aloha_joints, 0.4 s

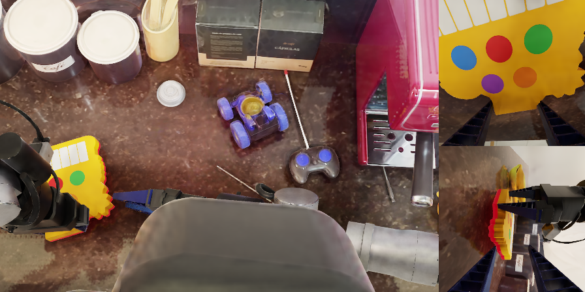R joints -44 -40 76 -107 178 2 38, 263 159 74, 9 97 -23, 2 23 97, 51. L joints -60 95 -76 -136 80 59 22, 218 264 37, 1 -10 -100, 13 -99 10, 67. Camera 61 -13 931, 34 2 -94, 7 -100 0
[-1.055, 1.666, -1.329, -2.378, 1.394, 1.027, 0.392, 0.65, -0.767, -0.690, 1.334, -1.860, 3.115, 0.032, 0.663, 0.50]

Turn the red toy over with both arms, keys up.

[-1.069, 1.616, -1.333, -2.382, 1.352, 1.089, 0.328, 0.59, -0.775, -0.716, 1.329, -1.903, 3.106, 0.009, 0.671, 0.50]
